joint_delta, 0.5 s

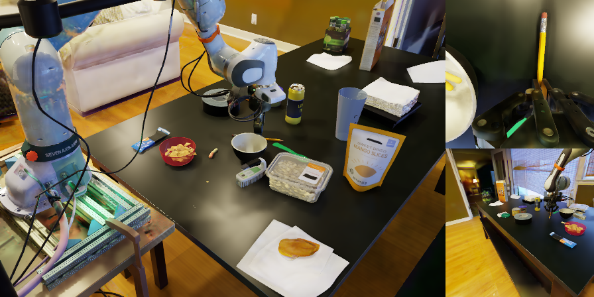R joints -17 48 -1 -102 1 151 42, 611 -197 13, 0 0 -100, 87 49 0, 8. Camera -312 -816 716, 63 53 -57, 65 -76 0

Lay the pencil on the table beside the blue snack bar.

R507389509408491478478492
